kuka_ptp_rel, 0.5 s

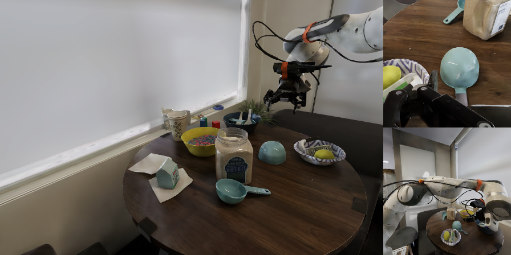R joints -11 34 -26 -75 54 61 47, 570 -93 141, -18 85 -50, 98 21 0, 89. Camera 293 622 393, 68 -62 -38, -70 -71 -8

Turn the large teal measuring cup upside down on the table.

END
